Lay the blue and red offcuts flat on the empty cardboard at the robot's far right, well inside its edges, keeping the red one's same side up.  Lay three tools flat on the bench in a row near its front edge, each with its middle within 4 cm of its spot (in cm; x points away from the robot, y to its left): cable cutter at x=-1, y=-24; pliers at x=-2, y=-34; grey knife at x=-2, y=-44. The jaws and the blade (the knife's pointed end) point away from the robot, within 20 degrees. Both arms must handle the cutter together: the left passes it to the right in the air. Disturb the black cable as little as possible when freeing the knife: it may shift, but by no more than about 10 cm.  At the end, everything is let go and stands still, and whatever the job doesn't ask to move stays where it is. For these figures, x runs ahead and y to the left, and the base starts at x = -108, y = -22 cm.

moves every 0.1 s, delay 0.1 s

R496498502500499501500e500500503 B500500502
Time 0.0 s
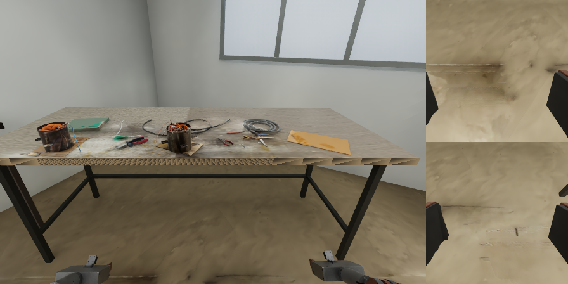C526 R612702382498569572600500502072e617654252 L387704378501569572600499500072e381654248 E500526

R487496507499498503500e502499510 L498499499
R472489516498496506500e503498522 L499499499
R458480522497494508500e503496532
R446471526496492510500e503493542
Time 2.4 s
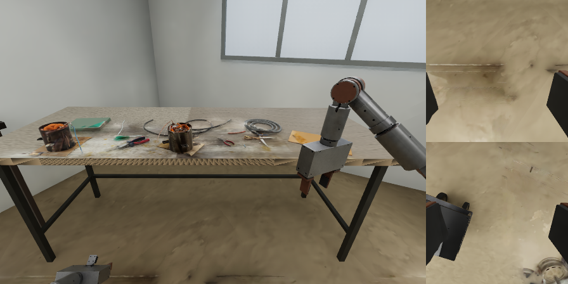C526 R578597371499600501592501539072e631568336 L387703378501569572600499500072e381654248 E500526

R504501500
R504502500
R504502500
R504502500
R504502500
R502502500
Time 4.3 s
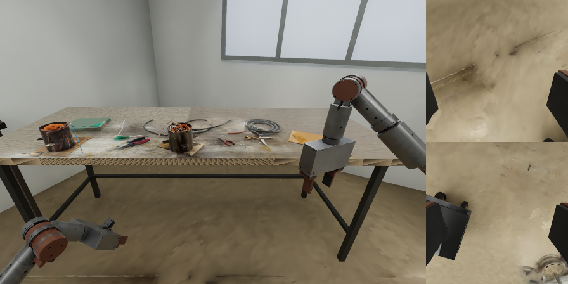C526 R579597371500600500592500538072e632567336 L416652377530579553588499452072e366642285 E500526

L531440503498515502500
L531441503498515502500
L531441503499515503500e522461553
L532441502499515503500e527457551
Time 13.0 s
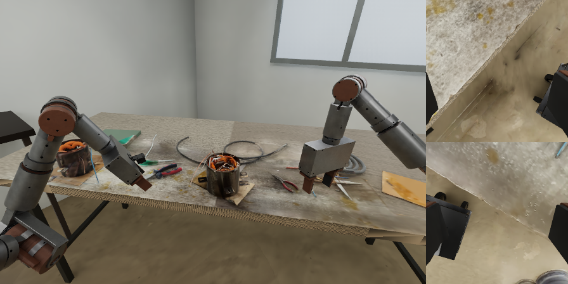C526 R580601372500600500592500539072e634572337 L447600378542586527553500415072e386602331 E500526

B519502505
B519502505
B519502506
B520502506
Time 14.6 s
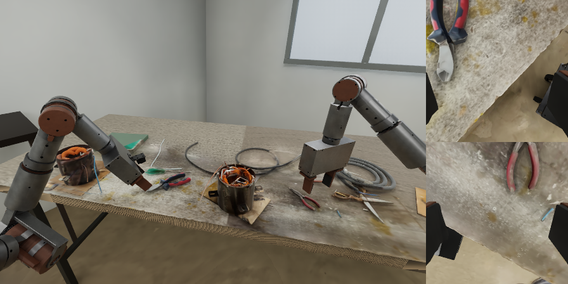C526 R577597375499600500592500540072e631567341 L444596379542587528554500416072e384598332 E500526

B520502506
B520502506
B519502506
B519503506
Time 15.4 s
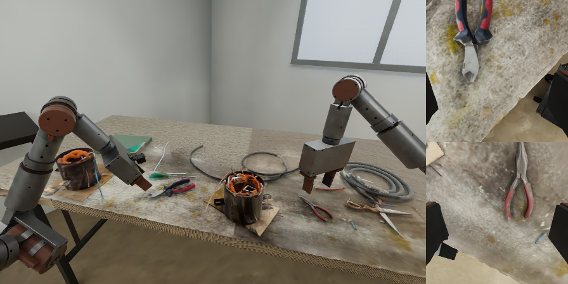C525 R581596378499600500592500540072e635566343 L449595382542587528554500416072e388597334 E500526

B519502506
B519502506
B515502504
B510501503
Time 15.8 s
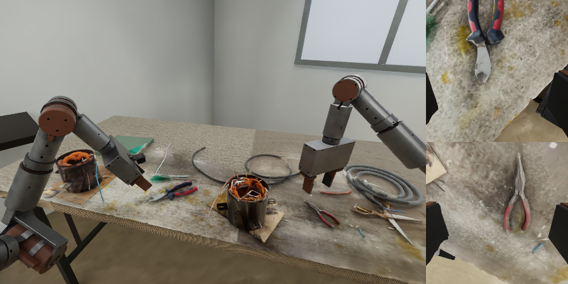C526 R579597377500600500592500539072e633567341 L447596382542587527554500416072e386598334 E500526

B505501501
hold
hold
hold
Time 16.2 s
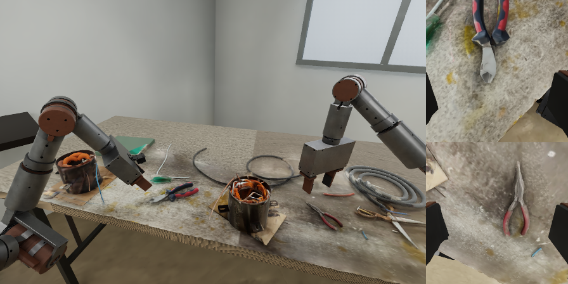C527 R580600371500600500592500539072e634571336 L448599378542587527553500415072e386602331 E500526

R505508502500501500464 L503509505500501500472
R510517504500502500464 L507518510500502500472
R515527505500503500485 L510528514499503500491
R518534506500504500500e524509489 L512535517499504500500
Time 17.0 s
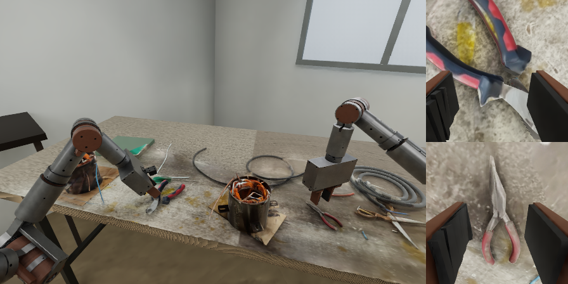C527 R588617374500600500594500533037e643576332 L453616385544587524549500413045e386609328 E500526

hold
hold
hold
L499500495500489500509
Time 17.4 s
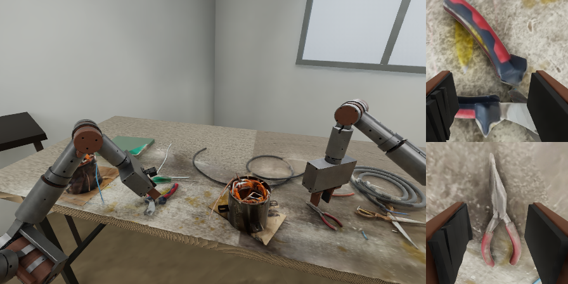C527 R588617374500600500594500533037e643577332 L453616385544587524549500413045e387610327 E500526

L498500490500478500509
L499500486501470500500
L499500483501464500500
L499501481500464500500
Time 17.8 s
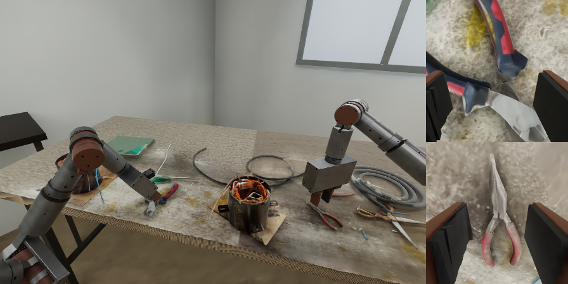C527 R588617374500600500594500533037e643577332 L451616380528586542583500444053e394615324 E500526

L499501481500465500500
L501500485500472500500
L502500488500479500500
L501500494500489500500
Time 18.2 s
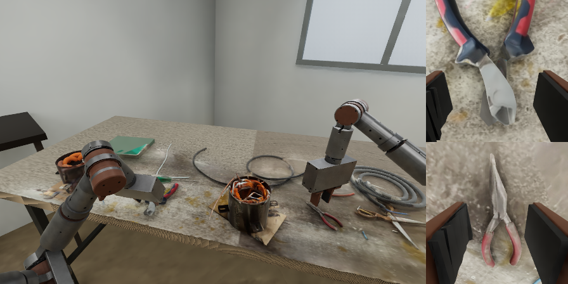C527 R588617374500600500594500533037e643577332 L450616373506586550599500487053e405617322 E500526

L502500499
hold
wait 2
R499508501 L499508501501501500500
R498516502 L499516502501502500500
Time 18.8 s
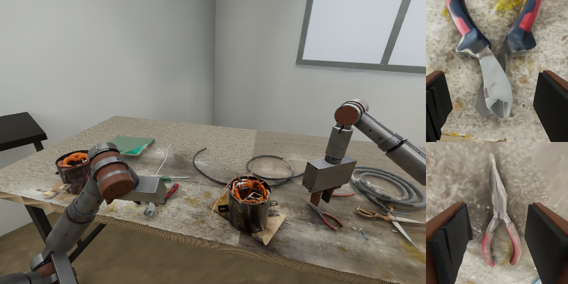C527 R588617374499600501594500533037e643577332 L451617373506586550599500488053e407619321 E500526

R499516501 L498517500
R500513499499501500500 L499513500
R500511499 L499511500
R500509500 L499510500e491503499
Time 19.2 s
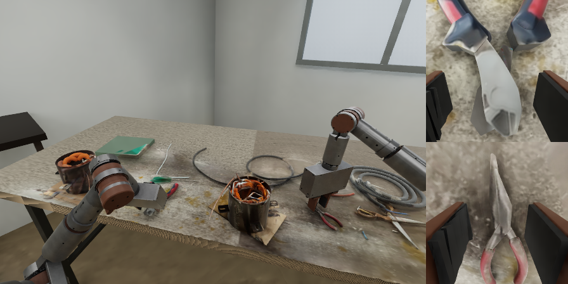C527 R587623375499600500594501533037e644580331 L450623373506586550599500487053e404622319 E500526

R501505500 L500505500e493500501
hold
hold
hold
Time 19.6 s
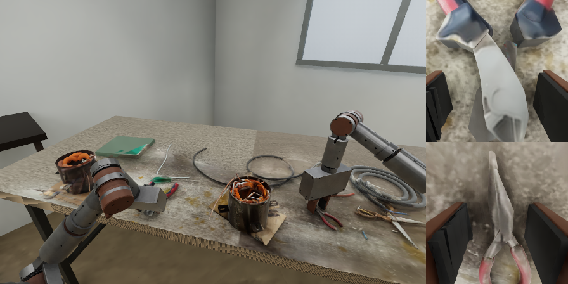C527 R587625375499600500594501533037e644581331 L450625373506586551599500487053e402623319 E500526

hold
R500500500500500500463 L500500500500500500460
R500500500500500500463 L500500500500500500460
R500500500500500500481 L500500500500500500467
R500500500500500500481 L500500500500500500475
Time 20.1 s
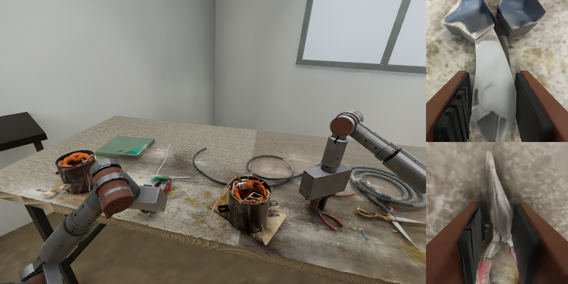C527 R587625375499600500594501533019e644581331 L450625373506586551599500487026e402623319 E500526

R500500500500500500481 L500500500500500500475
L500500500500500500475
hold
hold
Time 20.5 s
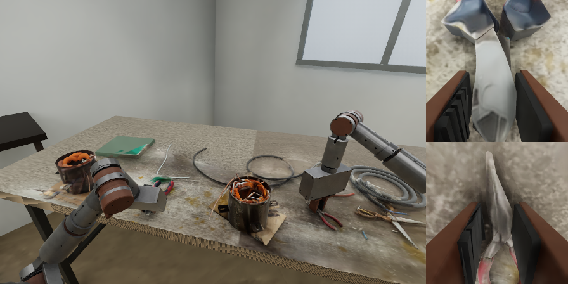C527 R587625375499600500594501533019e644580331 L450625373506586551599500487026e403621320 E500526

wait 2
R500487499 L500485500
R500475499500501500490 L500470500
R505477486501514501490 L502455501500501500490
R510483471501525501490 L503446500500503500490
R513492465500528500490 L512444500502513499490
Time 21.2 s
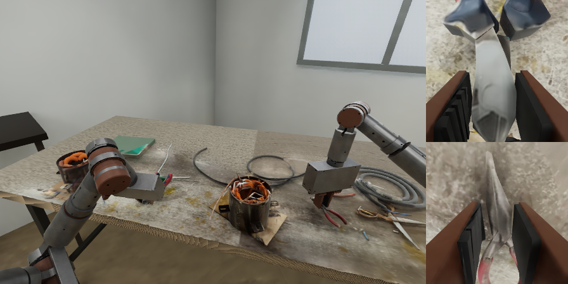C526 R588616371499600500599501513019e647578332 L449608375506587549599502486026e406611328 E500526

R514499464500530500490 L521446498502523499490e498456522
R515501463500530500490e528497483 L526460496502529499490e488465518
R515501463500530500490e529493482 L527473497502534499490
R512513475500520499490 L529479496501534498490
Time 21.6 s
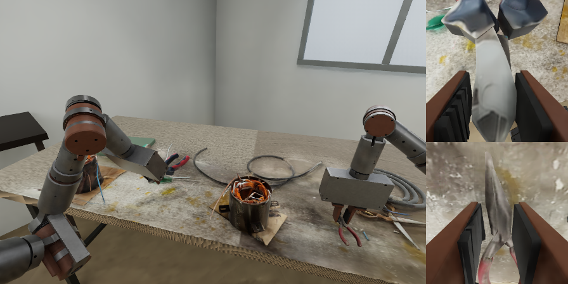C526 R595615354499600500594501465019e657579326 L461591374529586543582501443026e406596335 E500526

R506525486500511499490 L530480495501534498490
R503521493499506500490 L535483494501534498490
R502514498 L540485493501534498490
R501507499 L547490491501534498490
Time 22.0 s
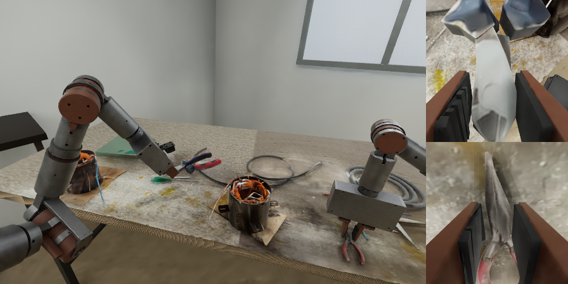C526 R596624351498600500590501456019e662581322 L477584371549584523541501409026e407588337 E500526

L552493490500534498490
L554496490499532499490
L555498490500529499490
L544498491500523499490
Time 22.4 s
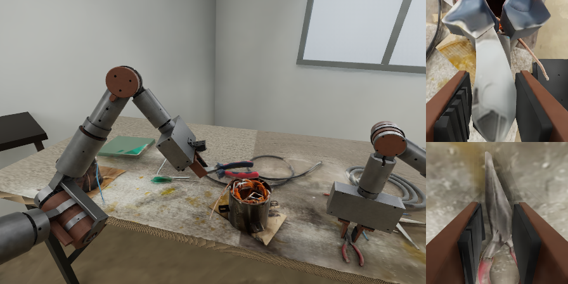C526 R597624350499600500590501455019e662581322 L500582368556583495491501400026e417578337 E500526

L532498493499517499490
L516498497499508499490
L503499499
hold
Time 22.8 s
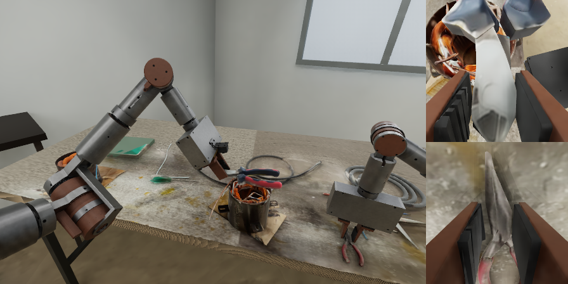C526 R597624350499600500590501455019e662581322 L509582366555582486476500403026e424570336 E500526

hold
hold
R500500500500500500523
R500500500500500500523
R500486500500500500512
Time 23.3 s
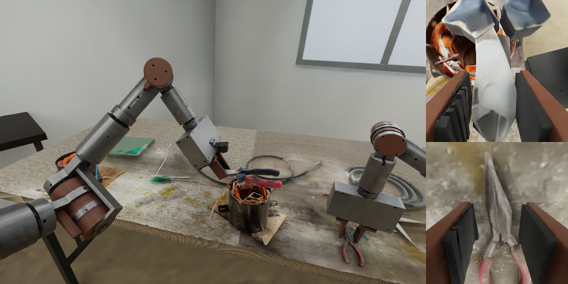C526 R597624350499600500590501455041e662580323 L509582366555582486476500403026e424570336 E500526

R500473500
R495460503502495500500
R491451504502490499500
R481452506504479499500
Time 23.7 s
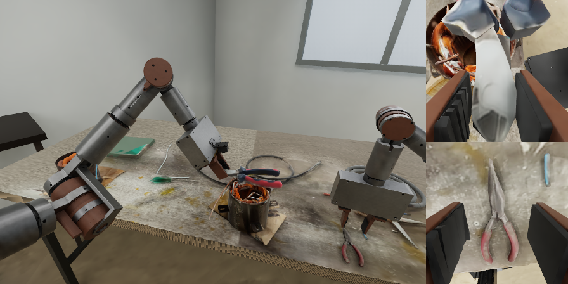C526 R596609351500600501593500462041e658574326 L509582366555582486476500403026e424570336 E500526

R473456508505470500500e477464517
R471460508505468500500e479462513
R472463508506468499500
R471465507506468500500
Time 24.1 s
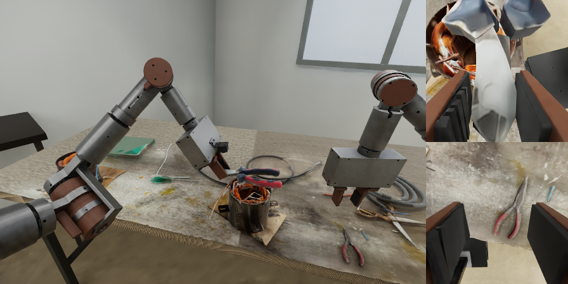C526 R584591354499600508599500511041e648561333 L509582366555582486476500403026e424570336 E500526

R471465507505468502500e482472506
R469467508505468502500e484471504
R467469509505468502500
R460474510504468503500
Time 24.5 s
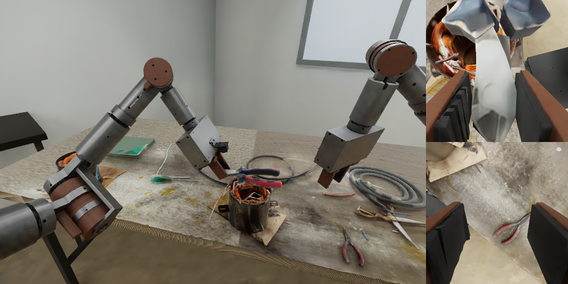C526 R571578357491599513581500559041e638551336 L509582366555582486476500403026e424570336 E500526

R455478511503468503500
R450484511502470503500e466486507
R448489512502472504500e464487506
R449492512501473503500
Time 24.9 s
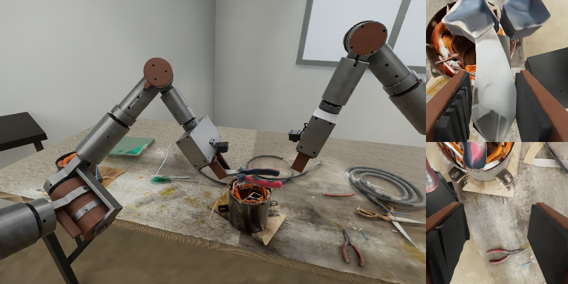C526 R550570362479597510544500590041e623546339 L509582366555582486476500403026e424570336 E500526

R449494511500474503500
R460496508500480502500
R471497506500486501500
R484498503500493501500
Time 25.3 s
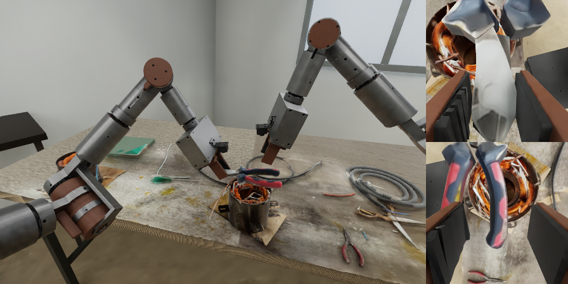C526 R532568366474597503514501599041e609544340 L509582366555582486476500403026e424570336 E500526

R496499500
hold
hold
hold
R500510500500500500490
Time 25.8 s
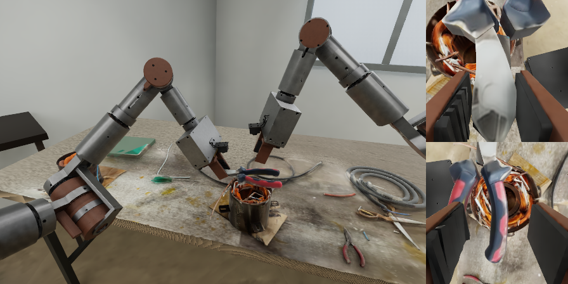C526 R530568366474597502512501599041e607544340 L509582366555582486476500403026e424570336 E500526

R500519501500499500490
R502521501
R502520500
R501518500
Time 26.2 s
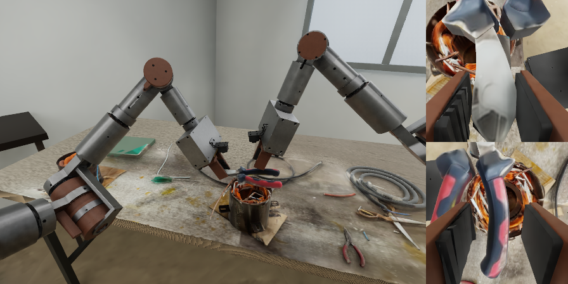C526 R531575366474596502511501599033e609548341 L509582366555582486476500403026e424570336 E500526

R502516500
R502514500
R501514500
R501508500
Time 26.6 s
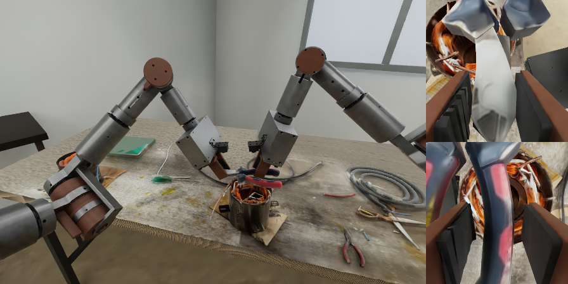C526 R531582366474596502511501599033e611552342 L509582366555582486476500403026e424570336 E500526

R501502500
hold
hold
R500500500500500500467
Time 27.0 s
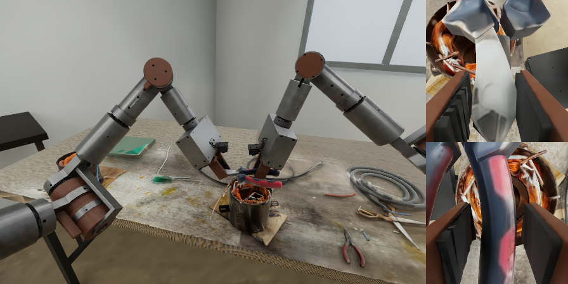C526 R531583366474596502511501599033e611553342 L509582366555582486476500403026e424570336 E500526

R500500500500500500467
R500500500500498500478
R500500500500499500478
R500500500501499500478
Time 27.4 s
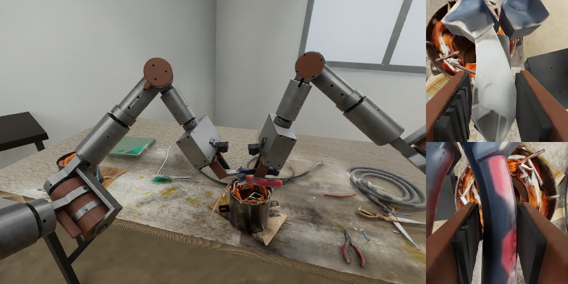C526 R531583366474596502513501599023e611553342 L509582366555582486477499403026e424570336 E500526

hold
hold
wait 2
L500500500500500500525
L500500500501500500525
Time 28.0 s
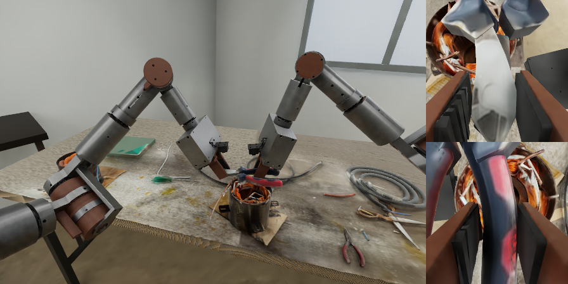C526 R531583366474596503509500600023e611553342 L509581365555582486475500403035e423571336 E500526

L489497505499499498515
L477495509498499496500
R508499496497508501490 L466494514498499494500
R516499492495515501490 L459493517498500492500
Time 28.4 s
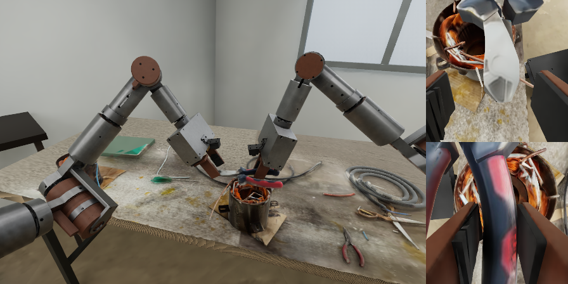C526 R532582365473596502515502599023e614554342 L500579369561578485476500403050e417573337 E500526

R526499488494524502490 L455493520498499491500e463511507
R534499484492531504490 L454493520497499492500
R538500483492533505490 L464495516498499494500
R539500483492533506490 L474496512499499495500
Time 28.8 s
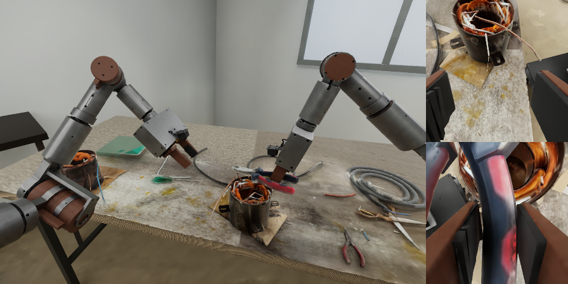C526 R546582359470595503556515582023e629557339 L482576376570570483476500403050e404577340 E500526

R539501483493533507490 L487499506
R538502483494534507490 L497500502
R536515484497535506490
R533527486499536505490
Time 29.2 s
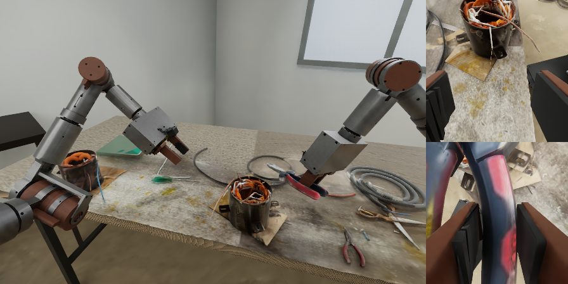C526 R562585351463592513587529541023e649561332 L478575378571568483476501403050e401578340 E500526

R526541488499533502490
R519552490500530499490 Le506502499
R514553492499525494490 Le506502499
R511552493498522491490
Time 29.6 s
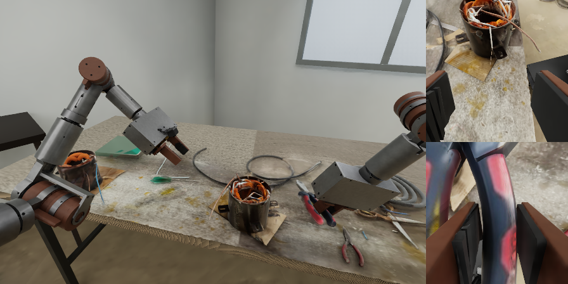C526 R572605347475593528596527495023e658567326 L479576378571568483476500403050e402578340 E500526

R505545496497515485490
R502540497494509477490
R497528498496505485490
R496519498498501494490
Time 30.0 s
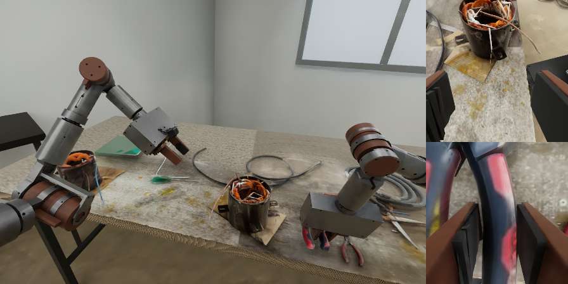C527 R572622344502597526598503479023e647572330 L479576375571568483476501403050e403578337 E500526

R500510499499501497490
R499502499e500495500
Re502494500
hold
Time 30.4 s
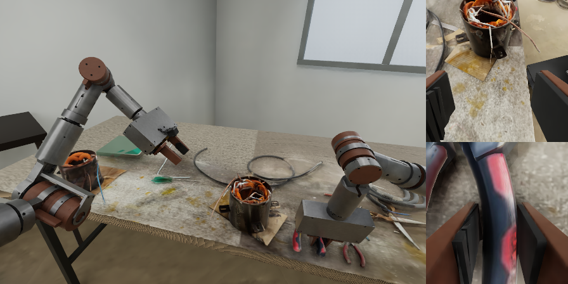C526 R573625346506597525597500478023e643572334 L479576378571568483476501403050e402578340 E500526

hold
hold
hold
hold
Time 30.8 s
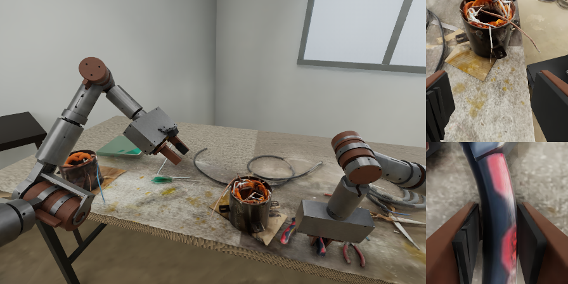C526 R573625346506597525597500477023e643572335 L479576378571568483476501403050e402578340 E500526

hold
hold
R504499501499494500490
R507499501498488501490
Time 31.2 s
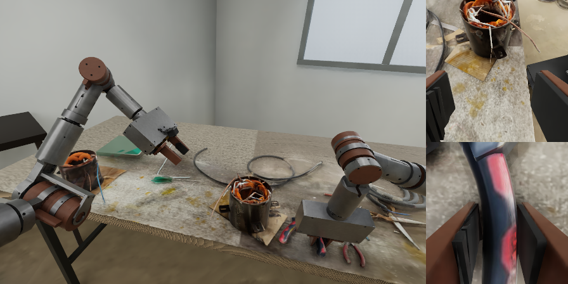C526 R572625346504597524598500482023e645572334 L478576378571568483476501403050e402578340 E500526

R508500501498489501490
R508501501498491500490
R504501500499495500490
hold
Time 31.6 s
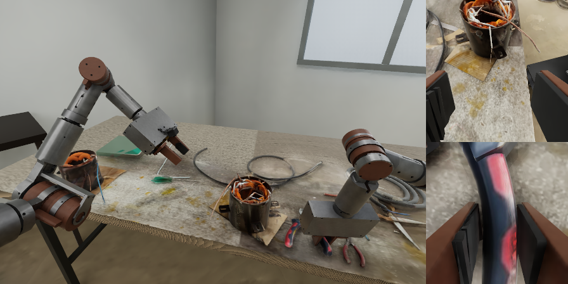C526 R576624347501597523600500495023e649571331 L479576378571568483476501403050e402578340 E500526

hold
hold
hold
R500500500500500500514
R500499500500500500511
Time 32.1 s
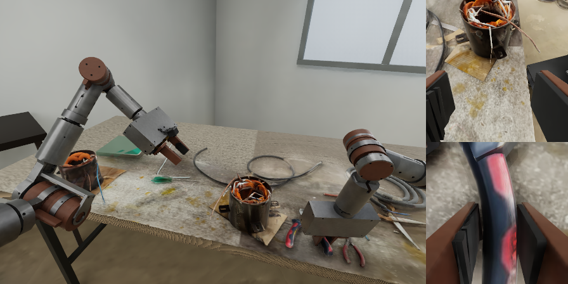C526 R576624347501597523600501495029e650570331 L479576378571568483476501403050e402578340 E500526

R500486501
R500473502500501500500
R500471523498509500500
R501473543497516500500
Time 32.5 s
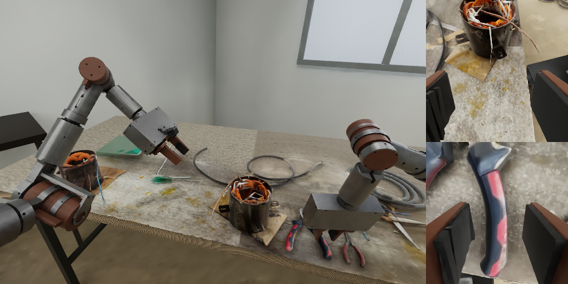C526 R577616350502598520599500488034e648567333 L479576378571568483476501403050e402578340 E500526

R501484554496520501500e483491509
R501494562495523502500
R498498562494523503500
R494499559494521503500
